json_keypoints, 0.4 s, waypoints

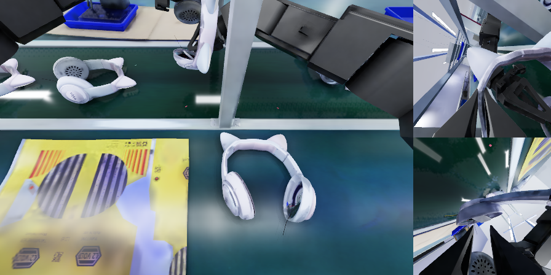R 678 59 127, 3 84 -54, -72 39 57, 30. L 678 38 254, -16 -98 -13, -37 18 -91, 10. Base. Camera 219 26 388, 51 -1 -86, -1 -100 0
{"right": {"points": [674.7, -41.8, 191.7, 696.1, 49.3, 112.6, 660.5, 68.8, 141.0]}, "left": {"points": [697.4, 155.7, 269.2, 672.0, 41.1, 240.1, 683.2, 35.6, 267.8]}, "base": [0.0, 0.0, 0.000]}

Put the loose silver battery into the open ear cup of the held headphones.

{"right": {"points": [667.2, -36.8, 187.8, 691.3, 63.2, 123.7, 661.3, 73.3, 137.4]}, "left": {"points": [697.1, 155.8, 267.3, 673.7, 40.1, 243.4, 681.2, 36.6, 261.6]}, "base": [0.0, 0.0, 0.001]}
